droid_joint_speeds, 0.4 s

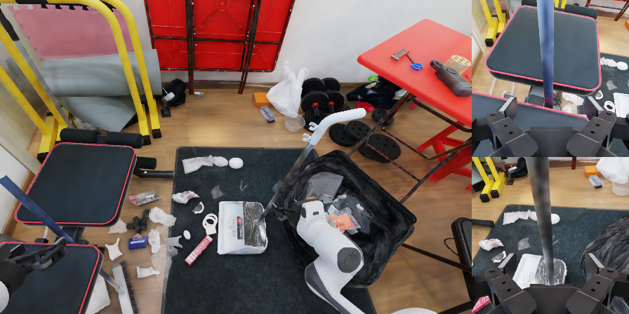R joints 16 -39 -4 -159 -33 170 -5, 470 -121 417, 77 11 -63, 8 -99 -8, 85. L joints 22 -32 26 -121 -25 119 6, 368 585 583, 72 -5 -69, 3 -99 10, 85. Camera 153 220 1197, 57 -20 -80, -17 -98 12

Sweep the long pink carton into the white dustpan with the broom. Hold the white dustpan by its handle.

[-0.02, 0.01, 0.00, -0.01, -0.03, 0.04, 0.00, 0.00, 0.01, 0.00, -0.01, 0.00, -0.01, 0.00, 0.00, 0.00]
